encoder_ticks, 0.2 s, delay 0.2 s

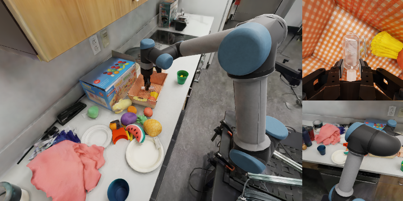R joints -205 -62 92 -121 -88 119, 640 -145 51, 3 4 -100, -58 82 1, 30. Camera 342 486 685, 26 -62 -74, -92 -39 0
-290,1344,3100,669,1052,3405,30

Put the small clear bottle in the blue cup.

-489,1215,3259,531,1475,3249,0
